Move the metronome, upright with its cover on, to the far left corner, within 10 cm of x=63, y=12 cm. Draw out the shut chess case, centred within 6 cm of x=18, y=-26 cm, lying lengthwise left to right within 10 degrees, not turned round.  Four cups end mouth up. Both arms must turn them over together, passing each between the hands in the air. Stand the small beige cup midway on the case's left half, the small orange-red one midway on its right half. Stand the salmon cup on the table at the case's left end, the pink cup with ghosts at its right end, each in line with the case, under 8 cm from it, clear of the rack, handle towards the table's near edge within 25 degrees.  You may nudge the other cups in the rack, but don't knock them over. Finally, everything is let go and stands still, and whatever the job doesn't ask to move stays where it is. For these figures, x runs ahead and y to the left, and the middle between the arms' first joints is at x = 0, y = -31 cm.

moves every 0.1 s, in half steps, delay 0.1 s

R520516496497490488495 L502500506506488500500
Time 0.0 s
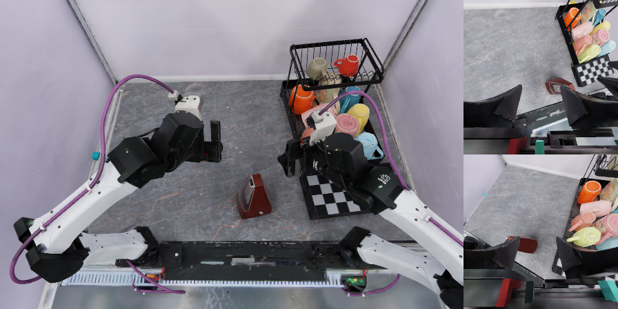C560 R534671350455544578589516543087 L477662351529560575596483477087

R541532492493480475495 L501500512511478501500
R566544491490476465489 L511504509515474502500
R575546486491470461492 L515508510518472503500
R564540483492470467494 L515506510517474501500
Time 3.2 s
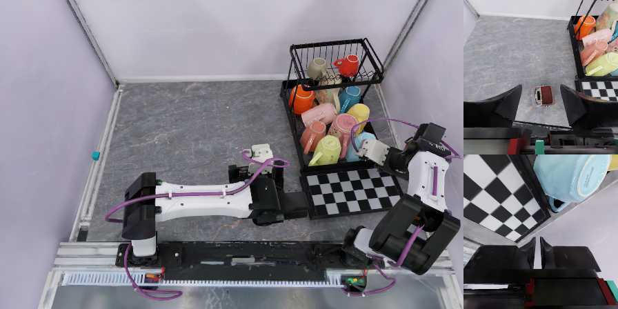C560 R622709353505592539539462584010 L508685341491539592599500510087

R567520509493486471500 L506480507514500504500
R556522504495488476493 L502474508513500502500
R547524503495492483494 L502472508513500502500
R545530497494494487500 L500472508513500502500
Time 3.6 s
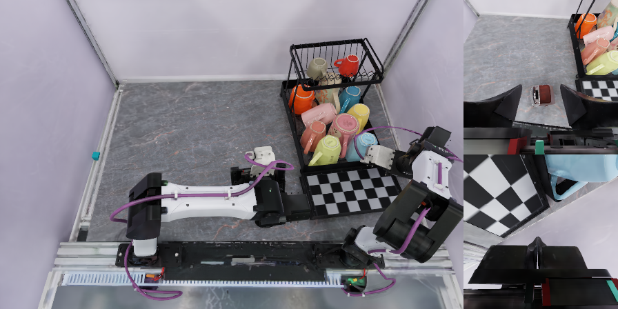C560 R632713353515592537529460587000 L509686341490539592599501510087

R541532496493496490500 L500472508513500502500
R529520498493496492500 L500472508514500504500
R518518499496496495500 L500476508513500502500
R513518494495498497500 L500482506509500503500
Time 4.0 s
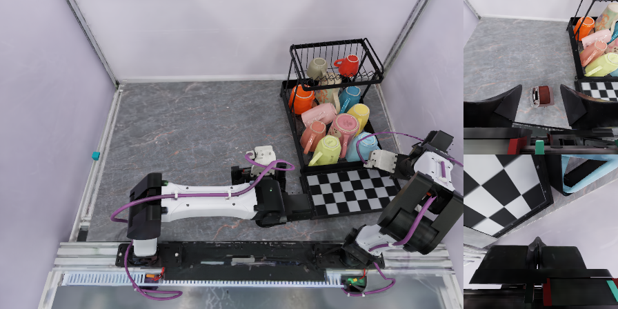C560 R637717353518592535526461589000 L510685341490537593599501510087

R512520490 L497492503505500503500
R509522489494500502500 L498496501
R507522489494502502500
R508522491494502502500
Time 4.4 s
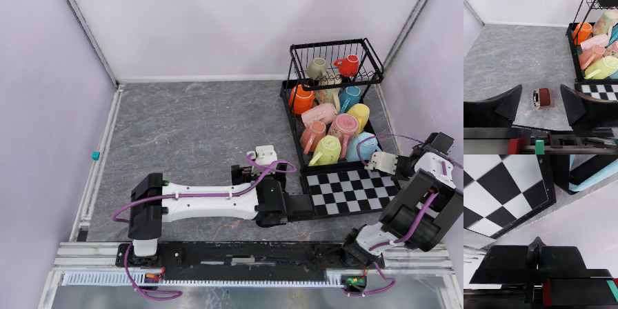C560 R639719353518592534525462589000 L509683342489533594599502510087

R504520493
R504514493
R502510493
R502506493
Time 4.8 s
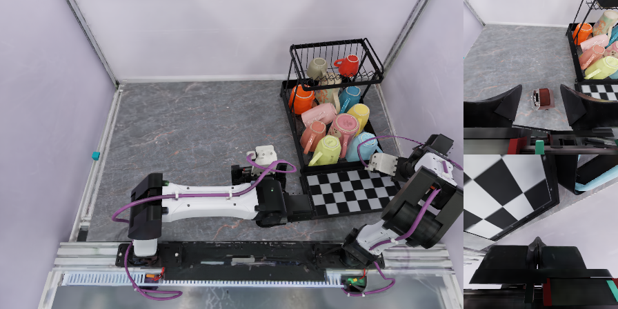C560 R639721352518593533526463589000 L509683342489533594599502510087

R500506494
R500508494
R498506494
R498506494
R499502496
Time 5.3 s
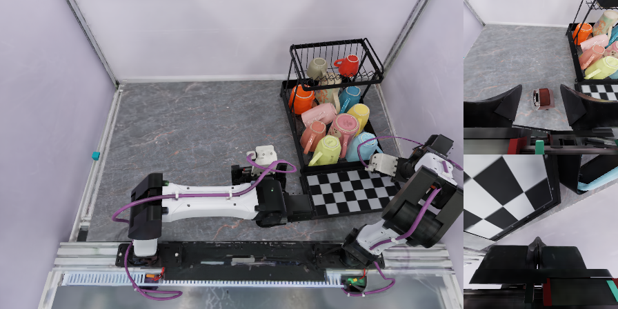C560 R640722352518593532526464590000 L509683342489533594599502510087

hold
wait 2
L501516496497496497500
L499528490494492493500
L502544487492490494500
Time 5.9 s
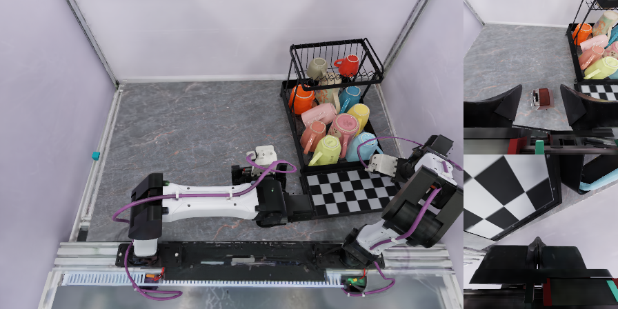C560 R640722352518593532526464590000 L510683342489533594599501511087

L503556482490490495500
L504560484491492497500
L504562484491494497500
L498562486492496500500
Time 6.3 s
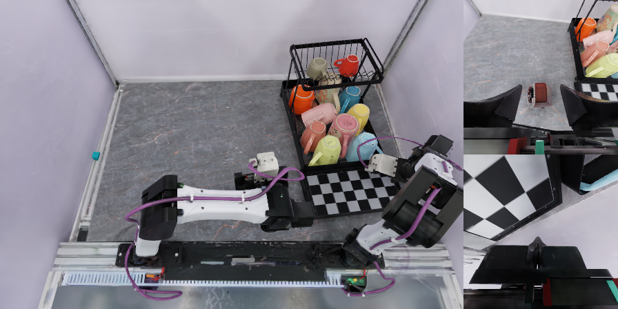C560 R640722351518593532526464590000 L511690340487535593599499515087

L492566488492496502500
L487566491493498504500
L485562492495498506500
L486550494495498504500
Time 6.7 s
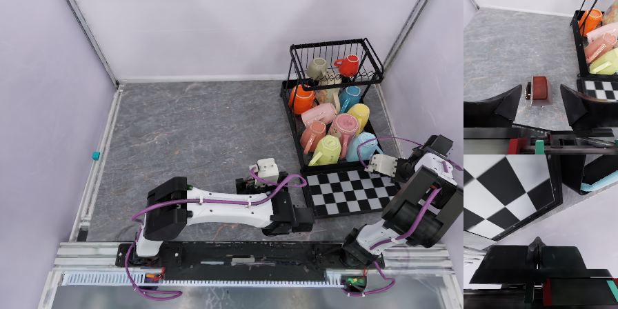C560 R639722351518593532526465590000 L512697339486536592599499516087

L488542495495498504500
L488532495495498504500
L488526495495498506500
L486522496495498506460
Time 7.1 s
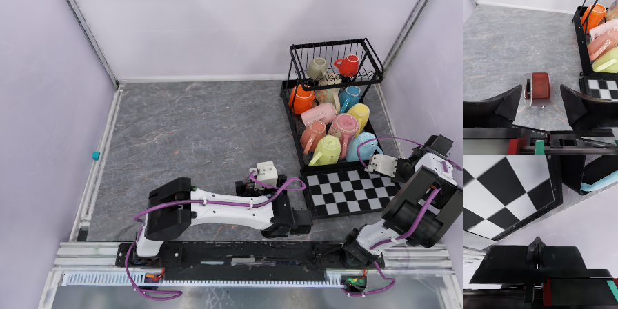C560 R639722351518593532526465590000 L511700339485536592599499516087

L486522496495498506460
L486518496495500506460
L488518495497500503460
L488518495497500503460
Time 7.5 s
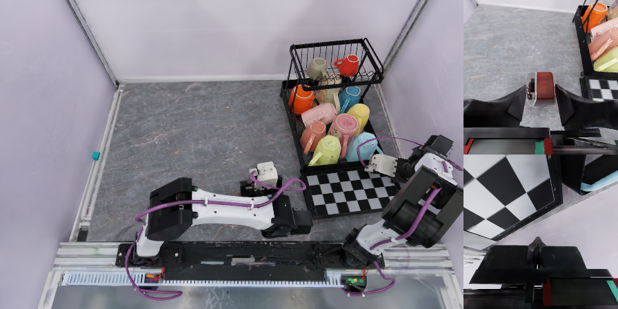C560 R639722351518593532526465590000 L511701339485536592599500516063

L489518497495498504460
R506496507501498498500 L489518497492496502490
R510492512505498494500 L488518495490496503490
R512506513505498494500 L488516493491498505490
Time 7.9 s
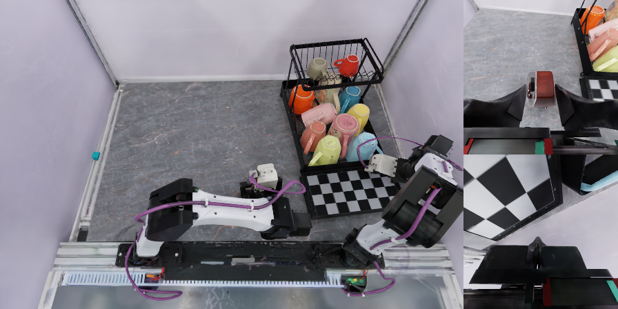C560 R639722351518593532526465590000 L511701339486534593599500515063

R515518516507500494500 L484514494492498507490
R509540508502498499500 L484504494492498507490
R499558498499498502500 L484494494492498509490
R485560490494496508500 L487478498492500509490
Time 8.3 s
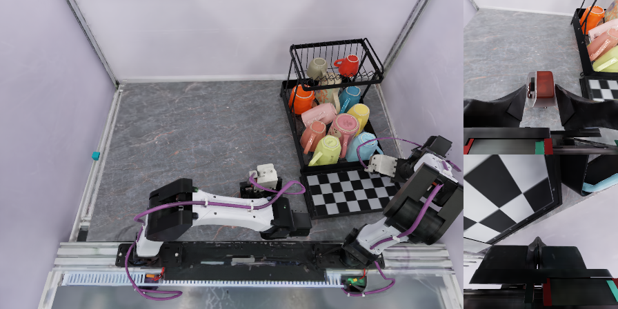C560 R640725352518593532525464590000 L511701339486534593599500515063

R476554488493496512500 L487462500493502511490
R467534493492492517500 L488442508494504508490
R459522495493490519500 L487424514496506507490
R446516493491488526500 L482408530499508504490
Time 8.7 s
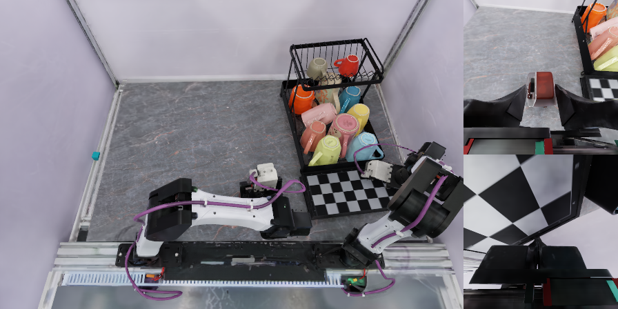C560 R639732350514595528526469591000 L511700338486537592599501515063

R433514491489488533500 L478392546506508500490
R416514489486488544500 L470384567513506494490
R404514487483488549500 L460382583518506491490
R395516483482488553500 L450394592521504492490
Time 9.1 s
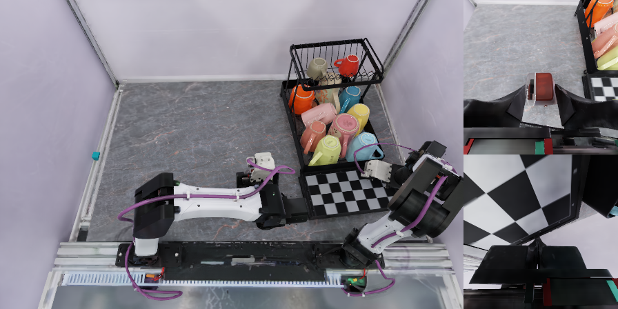C560 R636731350508596526525473593000 L507696342487543589599505512063

R389516478479490556500 L447404595521504492490
R400516478481492549500 L466414575523504493490
R398516478479492548500 L470420574522502489490
R398514478478490544500 L468422576523502487490
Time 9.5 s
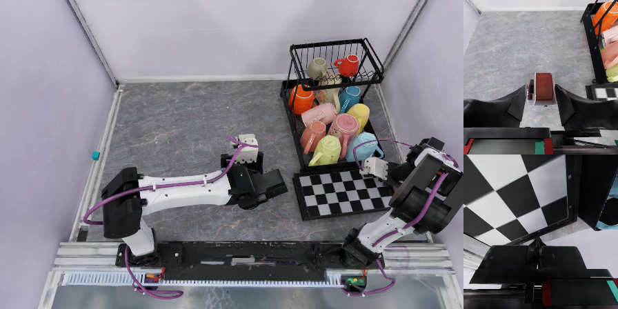C560 R629731350494598521525481595000 L498693352488544589599507510063

R403514481479490542500 L466424575523500485490
R403512481478488540500 L452418585525496486490
R403510483479486535500 L455412586525496486490
R408508483482486532500 L460414583526498482490
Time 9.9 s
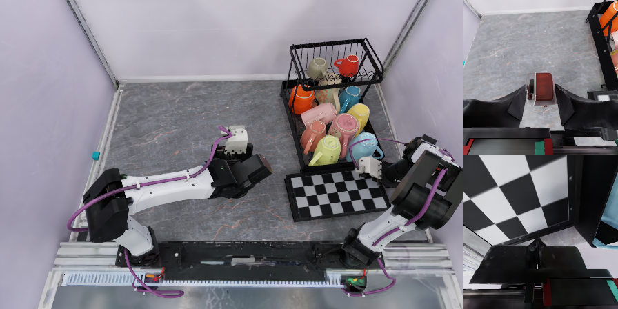C560 R621733349483598514521490597000 L490694360489545589599509508063

R406506484485484527500 L454416584527496484490
R406504484486482523500 L451414588527498484490
R407504482487482520500 L453412587528496483490
R401504475489480518514 L450410592530496483490
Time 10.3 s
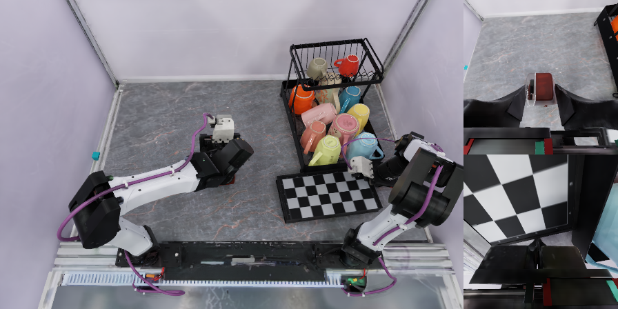C560 R612733350478597507510495599000 L480695371489547588599510508063

R397504468489482518507 L450408592530496483490
R398500465490482515505 L452406591532498482490
R399500463491488517514 L451402594532496482490
R404500464491494517519 L451400594534498482490
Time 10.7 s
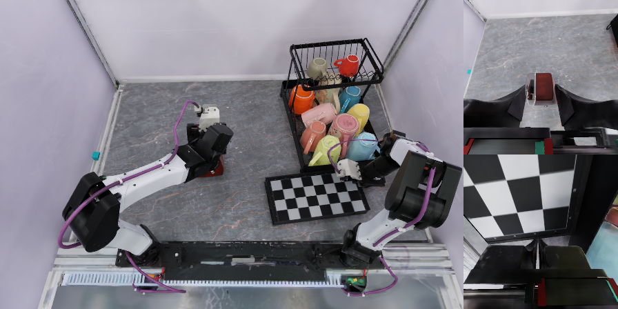C560 R603733349476597503500497600006 L471697379488548587599510509063

R408502463491498517515 L451396594537498483490
R408502463491502517529 L449398596537496483490
R410502464493508519529 L448400599536496487490
R413502465493510519520 L450402600536496487490
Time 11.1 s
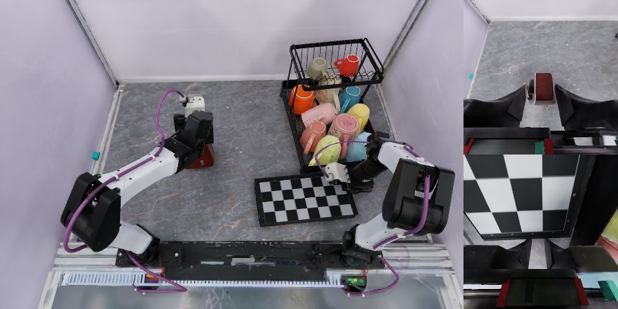C560 R593733347474597501495498600040 L461696388487549586599508510063

R414500469493514519529 L450404605536498489490
R414500475494514516527 L451398610538498489490
R431500479494514516519 L472384596543498489490
R433502478494514514500 L470382596541498492490
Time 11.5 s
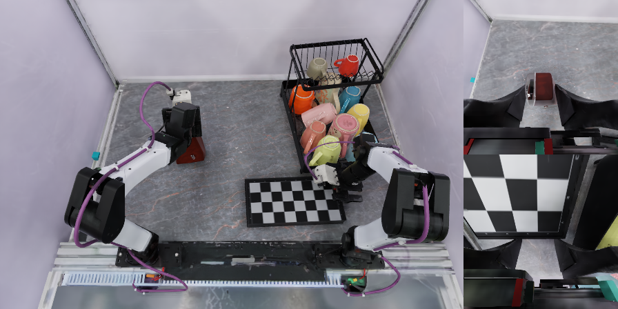C560 R582733344472596500497499600078 L451699397486551585599506512063

R432500481496514514509 L465384600540498494490
R441502482498510513509 L468384591539498493490
R432500482498510513506 L454384599540494494490
R452500485497510511500 L469384580541496496490
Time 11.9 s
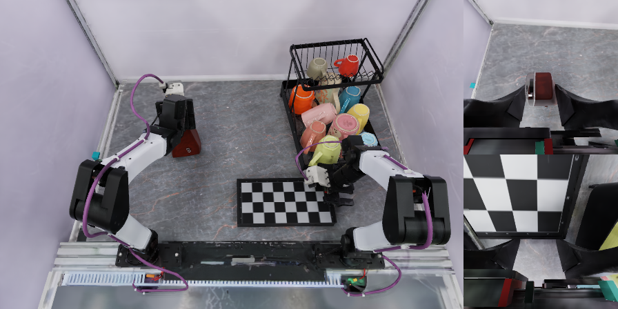C560 R577733343471596500500500600086 L447700403487551585599505512063

R442500486497510511500 L464384590541496496490
R434502488497510511500 L452388598539496497490
R443502490499508511500 L458386592539496497490
R436500490499508511500 L447388597539494499490
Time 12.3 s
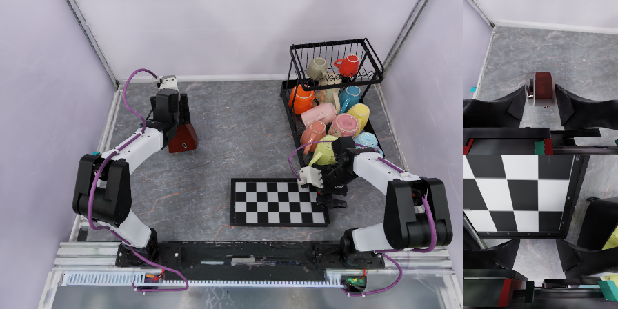C560 R570733341471596500502501600086 L441699410487551585599503513063

R436500490499510511500 L445390596538494501490
R445500491499508511500 L459390587538496501490
R439500493501508512500 L446392593538494501490
R435500492499508511500 L438394595536496502490
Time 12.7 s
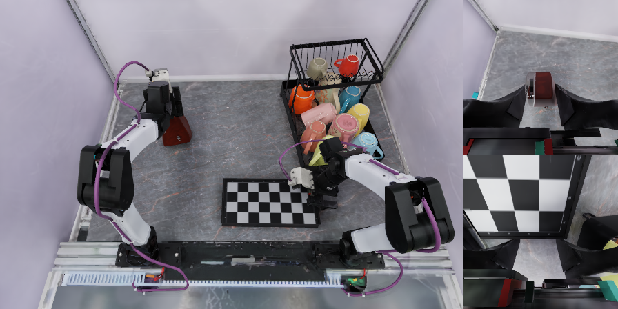C560 R565733341471596500503501600086 L436699416486551585599502514063

R442500494501506510500 L449394588536496502490
R439498497501506510500 L441396590534494502490
R437498498501506510500 L439396591535494504490
R427500499501506510500 L430396602535496504490
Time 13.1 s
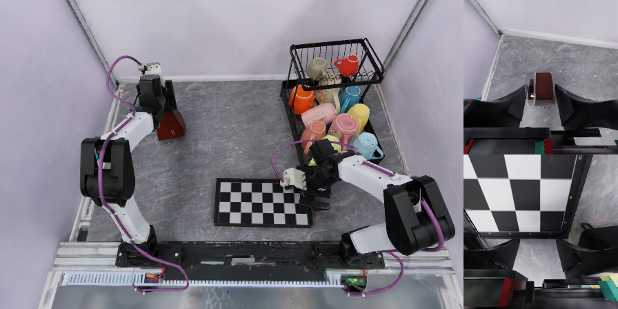C560 R559733340471596500504501600086 L429700423485551585599501516063

R436500502501506510500 L440396587535496504490
R437498506501506510500 L437396583533494505490
R429496508501506510500 L433400584533494505490
R410494512503502510500 L427402599533494505490
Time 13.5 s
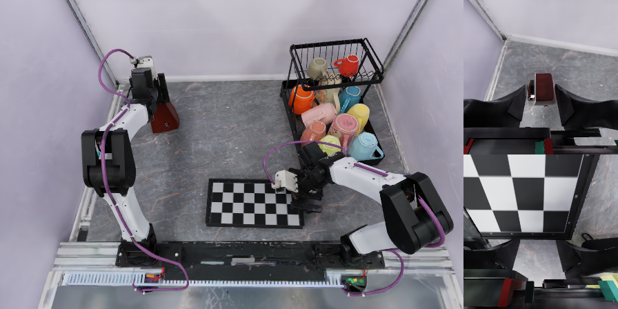C560 R552734338471596499505502600086 L422700431484550585598501517063

R420490517503502512500 L435402584533494507490
R431488520506502513500 L443404567533494507490
R433488520506504513500 L447414561531496507490
R422488519505502511500 L449418567531496506490
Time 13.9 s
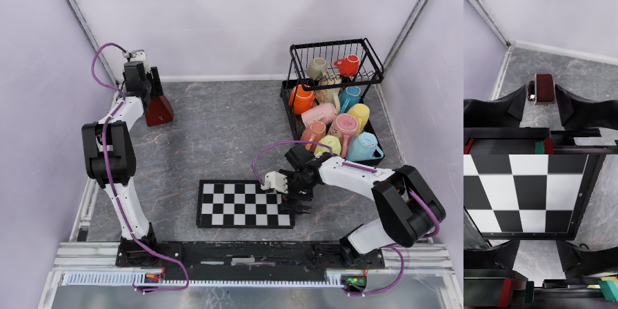C560 R545735337472596498504503600086 L415700439483549586598500519063

R416488520506500513500 L444422571529496506490
R419488522506500513500 L447432560527494507490
R431488520506500513500 L454440549525494507490
R435488519506500513500 L460446541523494506490
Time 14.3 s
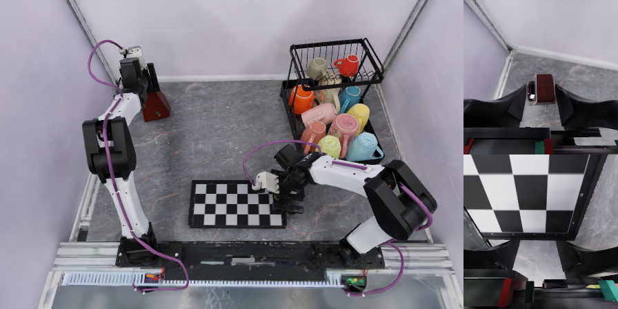C560 R538735337472596497503504600086 L412700444483547587598499519063

R439488520506500513500 L461450539523494506490
R447488518506500513500 L463450536521494506490
R449486517506500513500 L465456531518494505490
R449486517506500513500 L469462528516494506490
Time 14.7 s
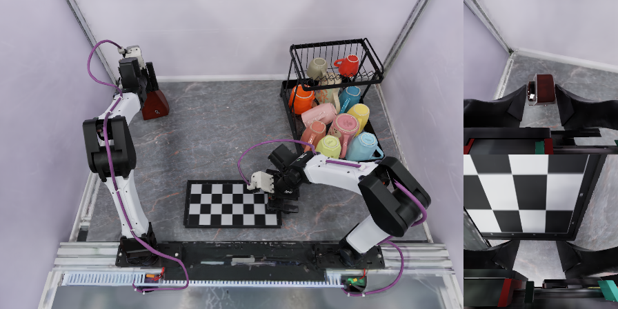C560 R535735338472596497503504600086 L410700446483545588598499520063

R447486518506498513500 L470468526514494504490
R447488518506498513500 L469472524514494504490
R453488516506498513500 L471472523514494504490
R456488515506498513500 L471472523514496504490
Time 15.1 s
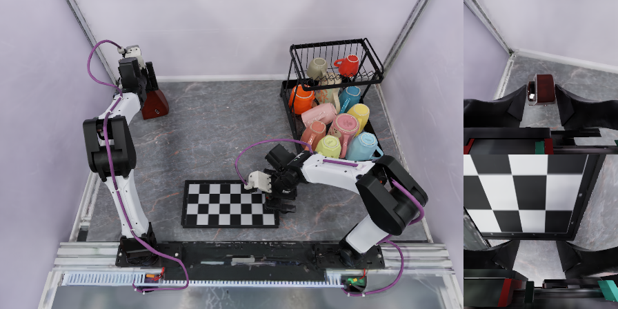C560 R533735338472596497503504600086 L410700447482544588598499520063

R461488516506498513500 L471472521512496505490
R461488516505498511500 L473472521512496505490
R461488516506498513500 L473472521512496505490
R461488516506498513500 L473472521512496505490
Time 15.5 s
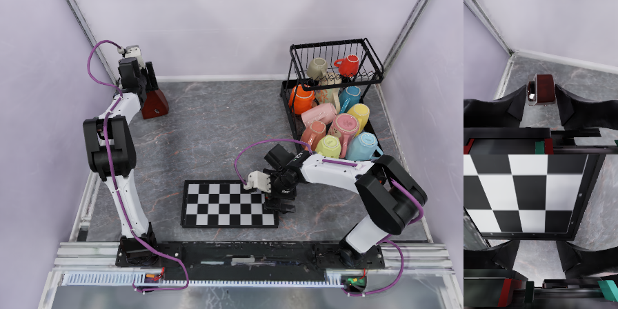C560 R532735338472596497503504600086 L410700447482544588598499520062

R465488515505500511500 L474472518512496505490
R472490510503500510500 L477472515509496503490
R481494508502502508500 L481472514509496503490
R491496505 L486472510507496504490
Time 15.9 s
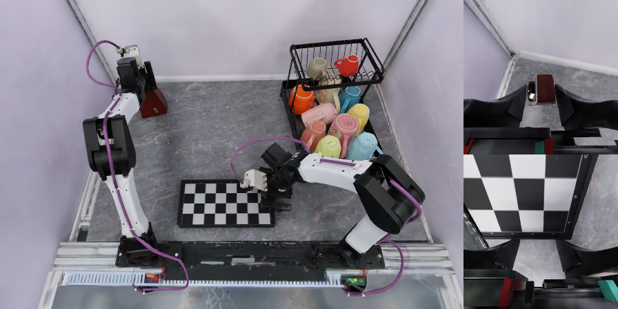C560 R528734340468595499502501600086 L408700448482543589598499521062

L492474507507498504490
L497474505507498502490
L497474505507498502490
L497474505507498502490
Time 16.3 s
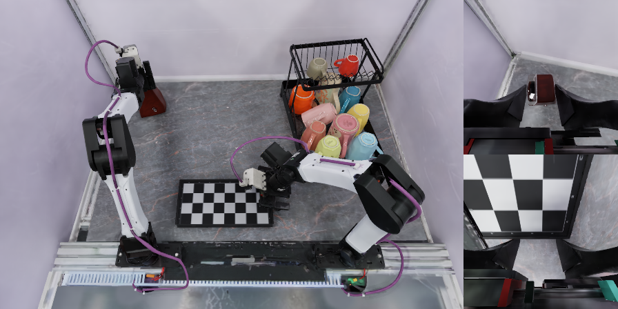C560 R527733340467594500502501600086 L407700449481542589598499521062

L497474505507498502490
L497476505507498502490
L497476505507498502490
L497476505507498502490
L499476504507500502490
L502478506506500500490
L504478505506502500490
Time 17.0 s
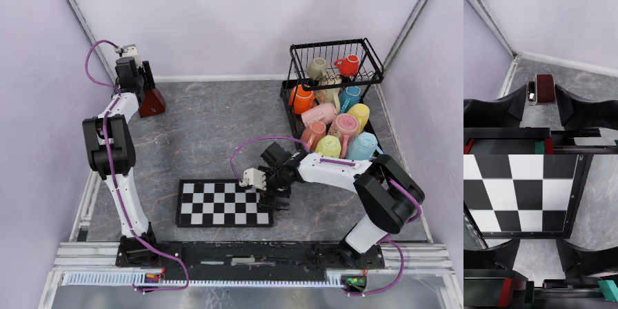C560 R527733340467594500502501600086 L406700449480542588598500522062

L504478505506502500490
L504478505506502500490
L504480505506502500490
L504480505506502500490
L504482505
L504482505
L504482505
L503484503
L503486503
R503502497 L502488501
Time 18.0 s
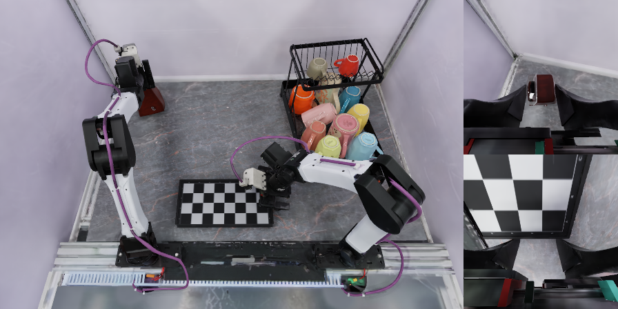C560 R527733340467594500502501600086 L406699449480541589598501522062

R503502497 L502492499
R503504497 L502492499
R503504497 L502494499
R503504497 L502494499
R503502497 L502494499
R503504497 L502494499
R503504497 L502494499
R503504497 L502494499
R503502497 L502494499
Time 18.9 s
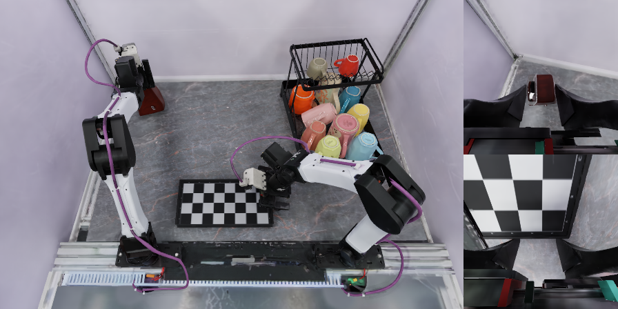C560 R527733340467594500502501600086 L406699449480540589598501522062

L502494499
L502496499
L502496499
hold
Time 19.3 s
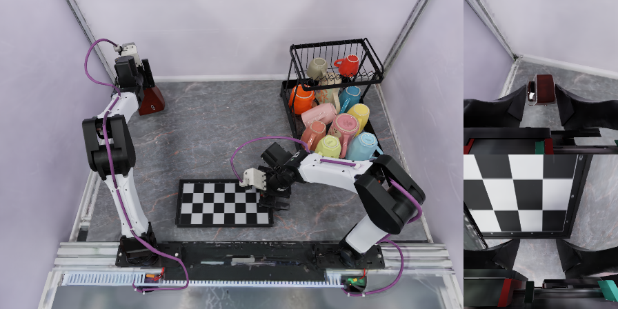C560 R527734340467594500502501600086 L406698449480540589598501522062

hold
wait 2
R518478491495502491500 L500506500
R535456483492502486500 L501508502502500499490
R539430497495512489500 L501516502
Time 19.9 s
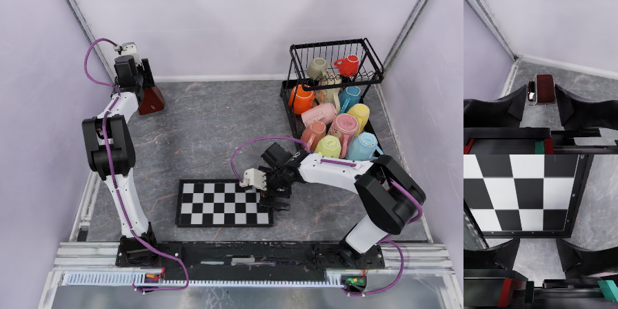C560 R529733338469595498502503600086 L406698449480540590598501522062

R529408521503518495500 L501522502
R517424530506518498500 L500526500
R523434537506526498494 L501536498
R532444538506534498494 L502546493493500498490
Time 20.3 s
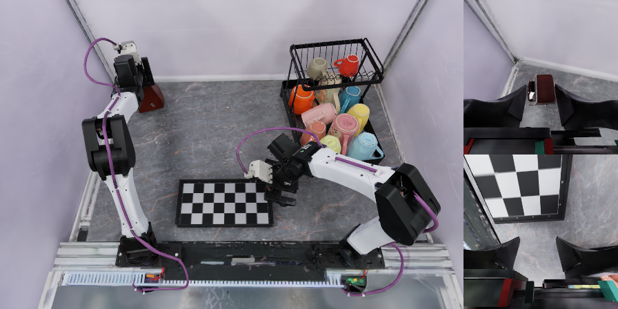C560 R532722340468595501509502600086 L406696450480537591598500522062

R545442547506544500492 L502554491491500498490
R548434557512550505495 L501562489489500499490
R548432557512552507492 L501562489489500499490
R549436552512552507495 L503562489489500499490
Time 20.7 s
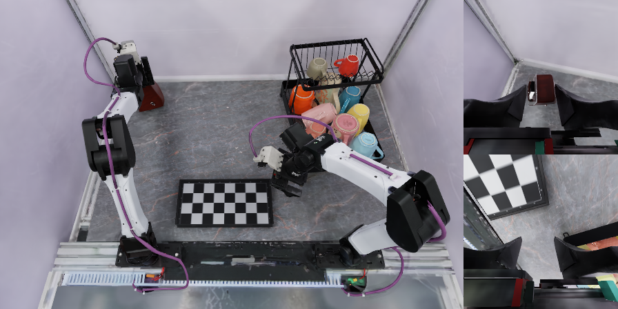C560 R539715346467594510530500595076 L406695451480536591598500522062

R552438547510552505493 L501562489489500497490
R553438545510552505495 L501560489489500497490
R556436542512552507492 L501560489489500497490
R558436541512552507495 L501560489489498499490
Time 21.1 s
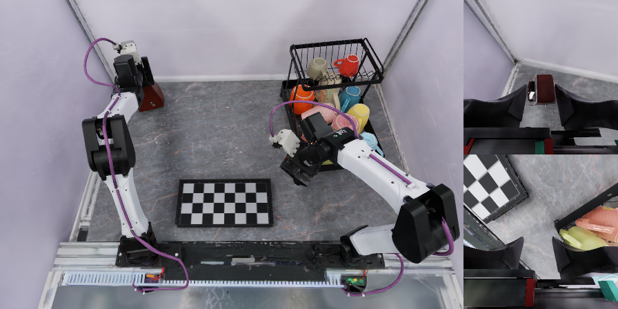C560 R547708351468592523554498584068 L406696451480536591598500521062

R559434539515552508493 L501556489489498499508
R559434539515552508495 L500546494491498498500
R559434539517552509492 L499530498496498499514
R560434541517552509495 L499530498493498498500
